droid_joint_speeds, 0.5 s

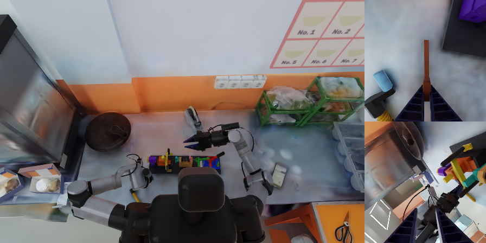R joints -45 -40 16 -89 -108 71 -28, 417 -2 235, 9 93 -37, -54 -26 -80, 29. L joints -44 83 -60 -138 55 71 7, 268 253 36, 23 1 -97, 15 -99 3, 10. Camera -100 49 1320, 53 -3 -85, -5 -100 1

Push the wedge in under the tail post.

[0.00, 0.00, 0.00, 0.00, 0.00, 0.00, 0.00, 0.71, -0.06, -0.34, -0.04, 0.08, -0.27, 0.18, 0.22, 1.00]
